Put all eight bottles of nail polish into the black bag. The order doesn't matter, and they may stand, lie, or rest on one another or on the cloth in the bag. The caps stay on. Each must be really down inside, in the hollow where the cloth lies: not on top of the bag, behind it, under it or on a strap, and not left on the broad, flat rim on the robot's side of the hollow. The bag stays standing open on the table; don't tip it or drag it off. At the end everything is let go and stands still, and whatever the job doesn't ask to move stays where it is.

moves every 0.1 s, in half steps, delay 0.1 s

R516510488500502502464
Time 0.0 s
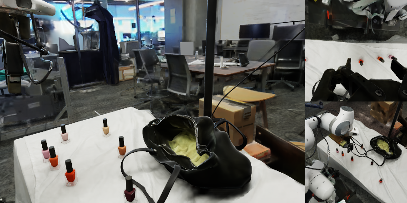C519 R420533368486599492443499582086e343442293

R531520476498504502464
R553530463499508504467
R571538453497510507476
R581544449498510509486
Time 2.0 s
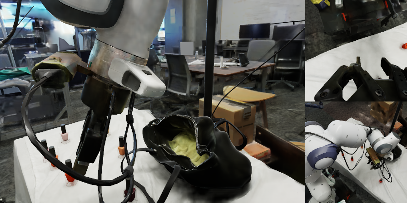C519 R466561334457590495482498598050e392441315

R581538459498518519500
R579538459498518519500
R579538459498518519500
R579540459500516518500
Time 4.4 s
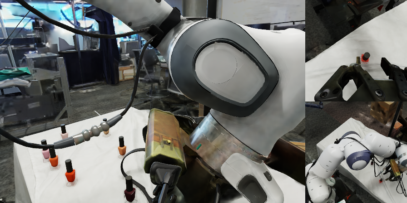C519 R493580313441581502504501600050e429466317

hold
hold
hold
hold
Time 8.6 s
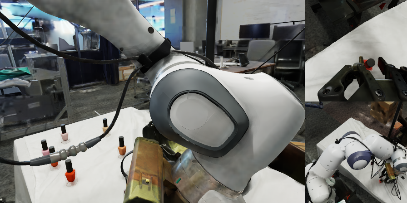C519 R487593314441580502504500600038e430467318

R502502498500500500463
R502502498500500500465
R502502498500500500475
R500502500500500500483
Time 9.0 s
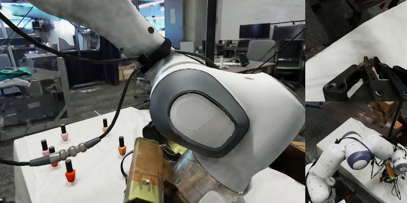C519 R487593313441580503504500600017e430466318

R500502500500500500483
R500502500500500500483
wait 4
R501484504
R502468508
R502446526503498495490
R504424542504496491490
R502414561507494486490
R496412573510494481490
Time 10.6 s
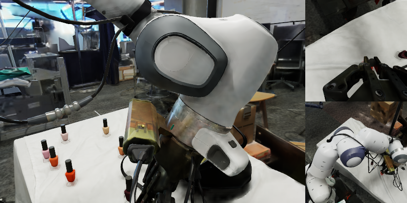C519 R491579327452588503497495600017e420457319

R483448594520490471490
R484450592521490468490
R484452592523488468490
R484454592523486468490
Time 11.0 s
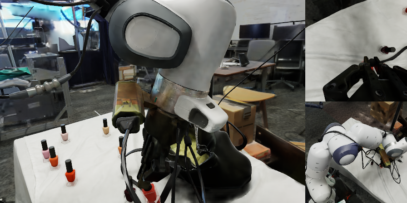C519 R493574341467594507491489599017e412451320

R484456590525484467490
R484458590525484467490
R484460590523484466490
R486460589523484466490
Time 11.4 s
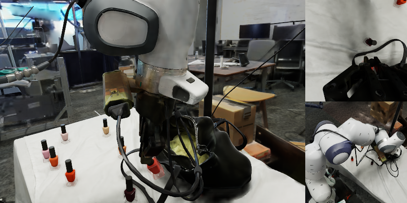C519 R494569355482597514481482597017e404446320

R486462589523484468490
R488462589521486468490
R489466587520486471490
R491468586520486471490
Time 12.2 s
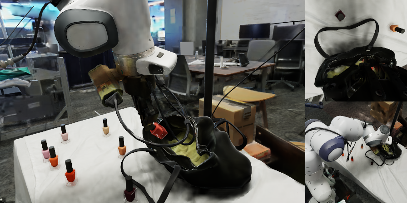C519 R495563382510595530462476589017e395443322

R500484543509494488490
R502486543509494488490
R499490539508494490490
R500496535506494492490
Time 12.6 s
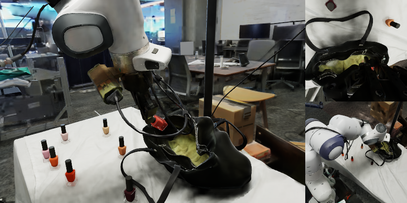C519 R496561389515593533458475588017e395443323

R502500528507494494490
R503502524505496495490
R505502523505496497490
R506502525505496497490
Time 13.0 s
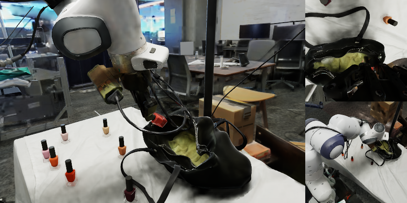C519 R496561392517592535457475587017e395443324

R509500529505496497490
R508498525505496497490
R507498521505498497490
R506496515
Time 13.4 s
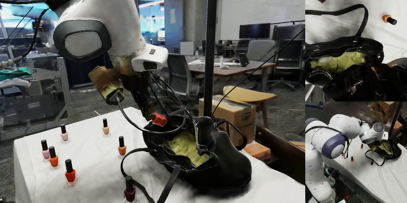C519 R496561395518592536456475586017e396443325

R507496511
R505496511
R504496509
R504496507
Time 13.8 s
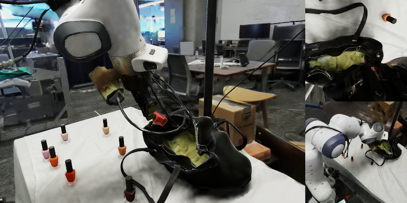C519 R496561396518591537456474586017e396444325

R505498505
R504500501
hold
hold
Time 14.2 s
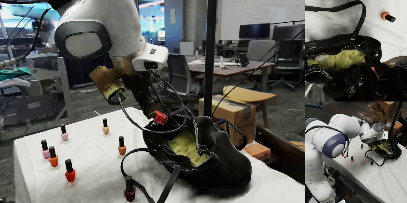C519 R497561397519591538455474585017e396444326

hold
hold
hold
R505518497496494499490
R513536495493490497490
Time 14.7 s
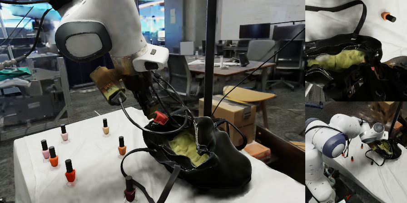C519 R497561396519591538455474585017e397444326

R525560494490486494490
R536576494488482491490
R541582499485480489490
R544584504483478489490
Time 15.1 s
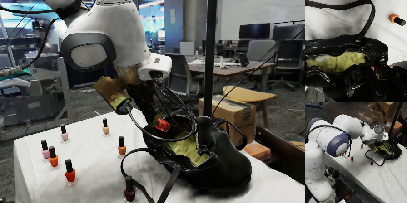C519 R499568396519592535448479583017e401447329

R544576512488482491490
R543566519490488494490
R533544517495492495490
R529534520495494497490
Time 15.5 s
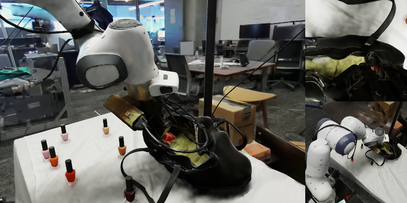C519 R504580397519593532441485580017e410453333

R527526520
R523520519
R521518518
R518516516
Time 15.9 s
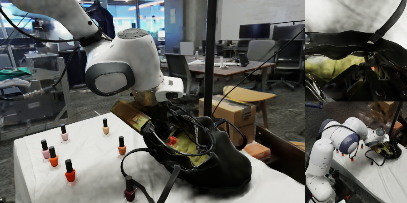C519 R507584400519593531440486579017e414457336

R518514514
R515512513
R515510513
R513508513
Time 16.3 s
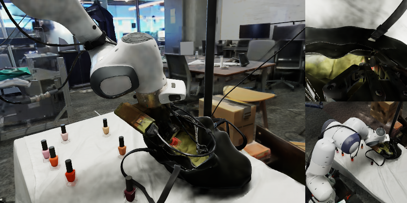C519 R509586402519593532439486578017e416459338

R513508513
R508506508
R505504505
R504502499
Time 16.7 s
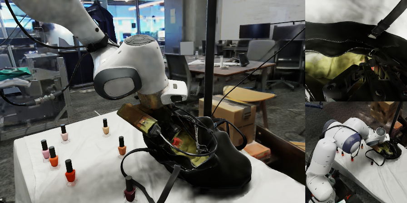C519 R511587404520593532438487578017e417461339

hold
hold
hold
hold
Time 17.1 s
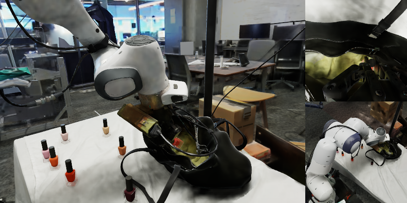C519 R511588404520593531439487578017e417461339

hold
hold
hold
hold
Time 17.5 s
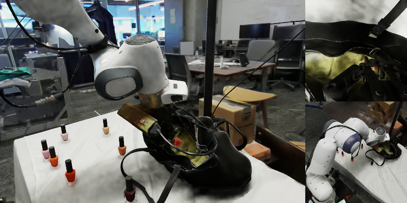C519 R511587404520593530439487579017e417461339

R500500500500500502514
R500500500500500502507
R500500500500500502507
hold
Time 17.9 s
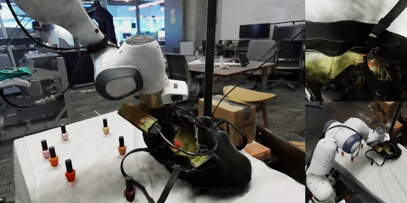C519 R511587404520593530440487579024e417461339

hold
R496502499
R496502501
hold
hold
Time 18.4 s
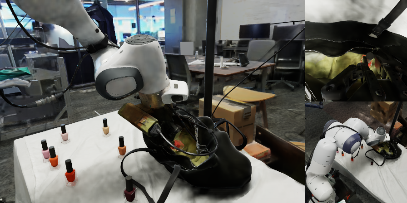C519 R511587404520593530440487579024e417461339

hold
R491486488
R485470473
R470464449499504504527
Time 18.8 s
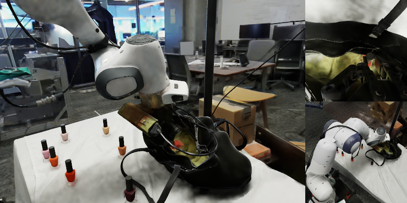C519 R511587404519593530440487579024e417461338

R453458429496506511527
R436460416492510518524
R428464410489514523515
R418472412486518528506
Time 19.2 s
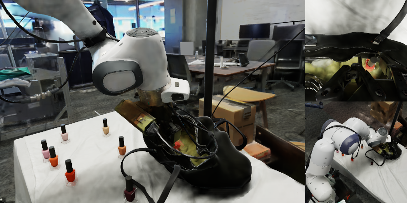C519 R508584396514595528444485581047e414457335

R411478418484522530500
R404484430483524533500
R398486441483524535500
R394486459482524537500
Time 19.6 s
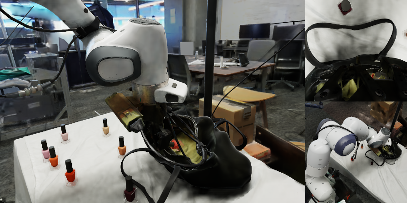C519 R498583384500598519455483588050e409452332

R393486471482526537500
R394486485482526537500
R394486494482526537500
R396486503482526537500
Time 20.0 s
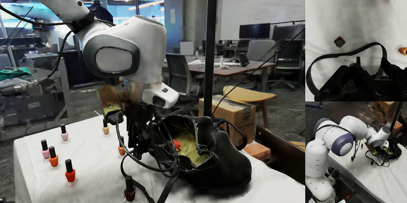C519 R483583380481598511471483594050e407450331

R399486509480526537500
R403486516482526537500
R406488522481526535500
R408492527483524535500
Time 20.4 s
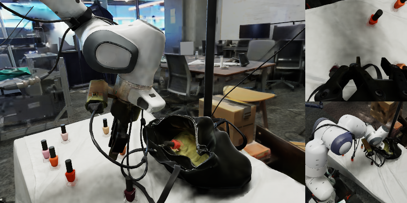C519 R468581380463593505486489598050e406450332

R411498531487524532500
R435500529491518525500
R442504526494516520500
R446504523496514517500
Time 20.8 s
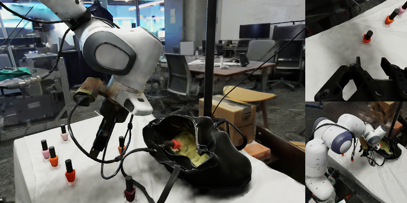C519 R456581382450586501497497600050e405451334

R447504520497512515500
R451504519499512513500
R455506517500510510500
R458506514500508510500
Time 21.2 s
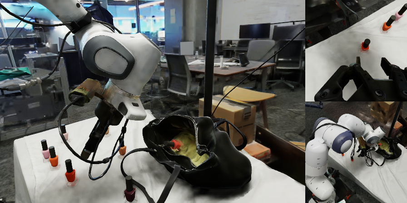C519 R451582383444583501502500600050e406451335

R461506511500508508500
R463506510501506506500
R463506510501506506500
R463506510501506506500
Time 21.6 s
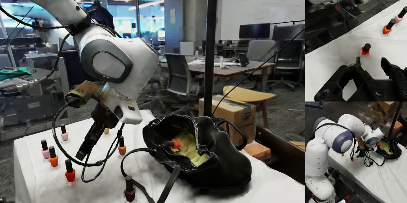C519 R447583383442581501503501600050e406451335

R468504512503506505500
R474502512503506503500
R478500513502506502500
R482498512502504502500
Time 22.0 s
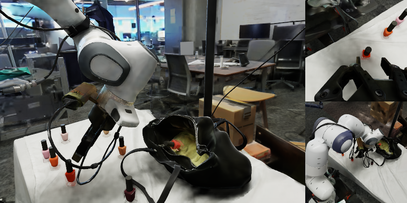C519 R445584382440580501504502600050e406451335

R483498514
R483498514
R486498511
R491498506
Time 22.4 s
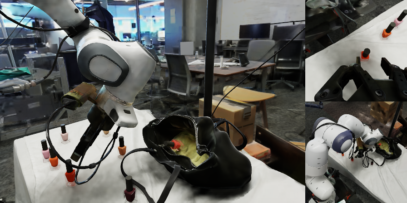C519 R444584384439580502505501600050e406451335

R496498501
hold
R502498498
R504498499
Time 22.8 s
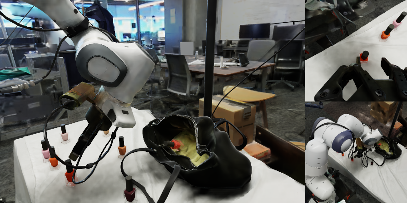C519 R442584384439579502505501600050e406451335

R504500499
hold
hold
hold
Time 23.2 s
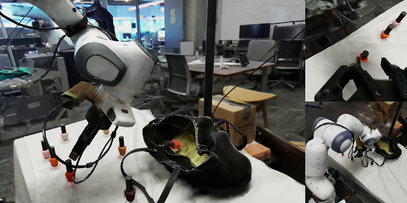C519 R443583384440580503506501600050e405451335

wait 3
R489516498
R480528494
R480528494
R479530497
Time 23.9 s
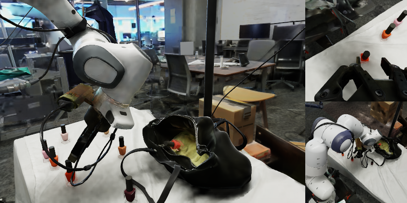C519 R442585383440580503506501600050e405451335

R479528499
R482528500
R484526502
R488522503
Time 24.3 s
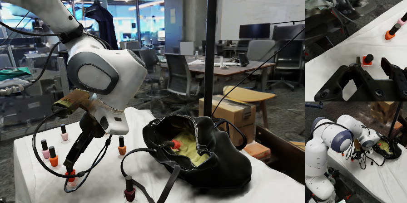C519 R438588383440580503507502600050e405451336

R489522505504498501488
R489522505504498501488
R489524505504496501490
R489524505
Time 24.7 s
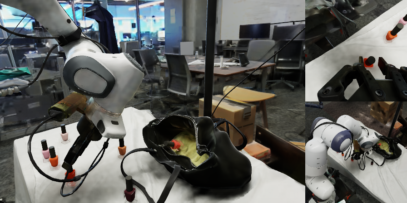C519 R437590382440580504508502600038e404451336

R491520506
R495516507
R497512507
R499510506
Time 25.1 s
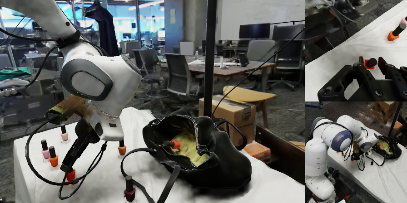C519 R436592382441580504508502600038e404451336

R499510506
R499510506
R499510506
R501508506
R503504503
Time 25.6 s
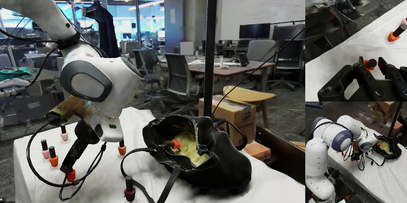C519 R435593383440580503506500600038e405451337

R507500503
R507498503
R504498501
hold
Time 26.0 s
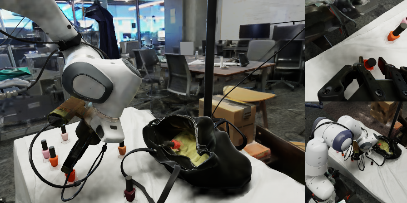C519 R436593383440580504506500600038e406452337

hold
hold
hold
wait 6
R498498498498500502462
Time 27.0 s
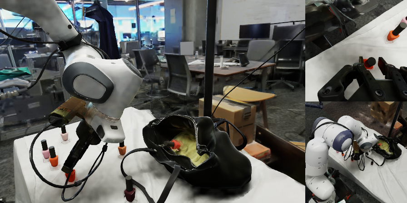C519 R436593383440580504506500600038e406452337

R500498498498500500462
R500498498498500500465
R502498500500500500474
R502498500500500500483
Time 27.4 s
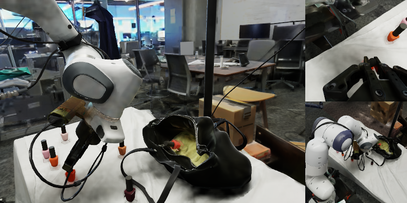C519 R435593383440580504506500600017e406452337

R502498500500500500484
R502498500500500500484
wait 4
R506484499
R514468497
R536454496498500490490
R555444491498500482490
